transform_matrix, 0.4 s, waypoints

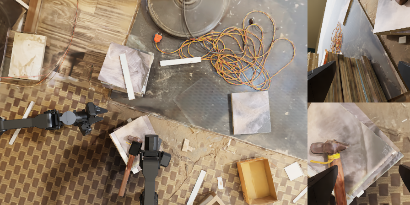R 194 -152 150, 7 11 -99, 31 -95 -8, 80. L 188 121 172, 64 -63 -44, -54 4 -84, 81. Camera 320 -73 1537, 4 3 -100, 63 -78 0
right matrix: 0.948 0.309 0.070 0.194 0.301 -0.947 0.110 -0.152 0.100 -0.083 -0.991 0.150; gripper: 0.080
left matrix: -0.545 -0.536 0.644 0.188 -0.777 0.035 -0.628 0.121 0.314 -0.843 -0.436 0.172; gripper: 0.081

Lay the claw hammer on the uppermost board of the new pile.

right matrix: 0.872 0.255 0.417 0.265 0.216 -0.967 0.138 -0.221 0.438 -0.030 -0.898 0.180; gripper: 0.085
left matrix: -0.546 -0.535 0.645 0.188 -0.777 0.035 -0.629 0.121 0.314 -0.844 -0.435 0.172; gripper: 0.082
